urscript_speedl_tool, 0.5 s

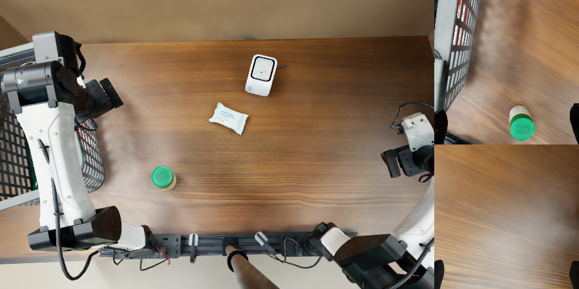R 487 678 205, 14 87 47, 90 -31 31, 103. L -294 595 273, -15 96 25, 84 -1 54, 95. Camera 912, 0 95 31, 100 0 0

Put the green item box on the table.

speedl(in_tool([0.000, 0.000, 0.000, 0.00, 0.00, 0.00]), a=5) # right
rq_move(0) # right
speedl(in_tool([0.075, -0.089, 0.008, 0.17, 0.09, 0.11]), a=5) # left
rq_move(17) # left
